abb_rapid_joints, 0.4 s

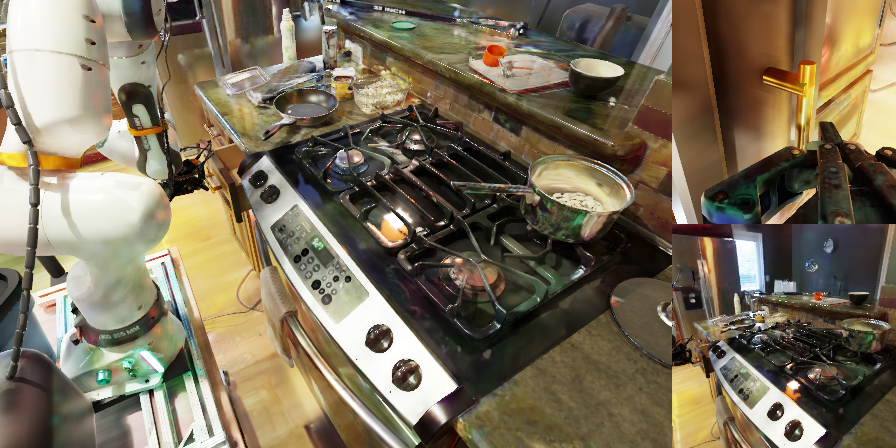R joints 64 38 8 -122 -102 145 68, 226 529 59, 57 21 -79, -80 -5 -59, 0. Camera 128 -516 802, 35 65 -68, 88 -47 0
MoveAbsJ [64.1,38.5,8.3,-122.1,-101.8,145.3,67.6], vmax, fine, tool0;
g_MoveTo 0.0;

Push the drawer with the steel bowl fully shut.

MoveAbsJ [61.6,42.9,5.8,-114.1,-95.2,141.4,60.0], vmax, fine, tool0;
